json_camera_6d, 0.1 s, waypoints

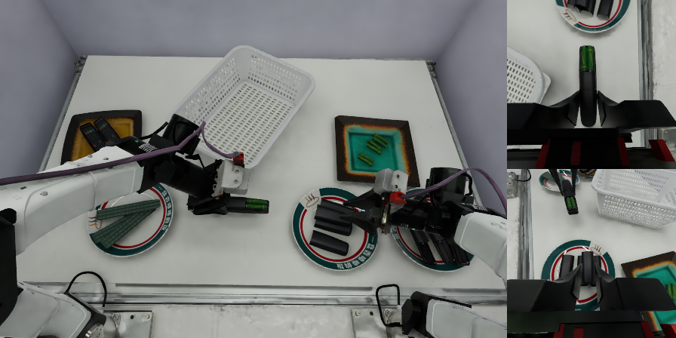R 203 88 656, -89 -13 43, 32 -86 40, 25. L -61 72 666, 71 38 59, -8 88 -47, 35. Camera 707, 1 -47 -88
{"right": {"position": [0.203, 0.088, 0.656], "rotation": [-0.315, -0.497, -0.808, 0.319, -0.858, 0.403], "gripper": 0.025}, "left": {"position": [-0.061, 0.072, 0.666], "rotation": [0.696, -0.290, -0.656, -0.079, 0.878, -0.472], "gripper": 0.035}}

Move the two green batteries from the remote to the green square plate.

{"right": {"position": [0.156, 0.098, 0.629], "rotation": [-0.239, -0.498, -0.834, 0.262, -0.860, 0.438], "gripper": 0.023}, "left": {"position": [-0.061, 0.071, 0.666], "rotation": [0.694, -0.291, -0.658, -0.079, 0.878, -0.472], "gripper": 0.000}}
